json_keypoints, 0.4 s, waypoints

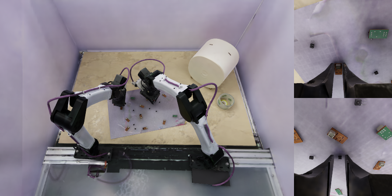R 337 7 17, 9 15 -98, 85 -52 -1, 20. L 298 199 20, 34 0 -94, 0 -100 0, 13. Camera -139 -23 915, 48 7 -87, 8 -100 -3
{"right": {"points": [327.1, -11.6, 135.1, 320.6, 16.9, 17.0, 354.3, -3.8, 16.8]}, "left": {"points": [257.4, 199.4, 133.4, 298.1, 183.1, 20.5, 298.1, 215.9, 20.5]}}

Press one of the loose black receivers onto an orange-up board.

{"right": {"points": [327.3, -12.2, 135.8, 324.8, 14.1, 17.7, 350.7, -1.8, 17.6]}, "left": {"points": [257.1, 199.5, 133.3, 297.8, 176.5, 20.4, 297.7, 222.8, 20.4]}}
